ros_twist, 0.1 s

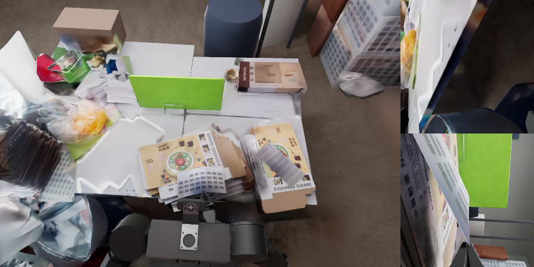R 272 -42 178, 96 27 -10, 10 2 99, 1. L 103 361 52, 89 18 -41, -31 -42 -85, 98. Camera -101 -35 1410, 51 2 -86, 5 -100 1

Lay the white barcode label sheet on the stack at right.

right_twist: {linear: {x: 0.043, y: -0.119, z: 0.002}, angular: {x: -0.03, y: 0.03, z: -0.25}}
right_gripper: {position: 0.000}
left_twist: {linear: {x: 0.000, y: 0.000, z: 0.000}, angular: {x: 0.00, y: 0.00, z: 0.00}}
left_gripper: {position: 0.100}
